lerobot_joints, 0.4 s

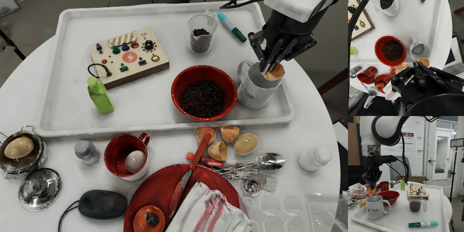R joints 5 47 10 -93 -19 141 24, 684 162 153, 8 -4 -100, -2 100 -5, 5. Camera 994 -33 546, -45 0 -89, 1 100 0
{"j1.pos": 5.0, "j2.pos": 46.7, "j3.pos": 10.2, "j4.pos": -92.5, "j5.pos": -18.8, "j6.pos": 141.1, "j7.pos": 23.9, "grip.pos": 6}

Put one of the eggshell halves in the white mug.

{"j1.pos": 7.0, "j2.pos": 43.9, "j3.pos": 9.0, "j4.pos": -96.9, "j5.pos": -20.0, "j6.pos": 142.2, "j7.pos": 27.5, "grip.pos": 0}
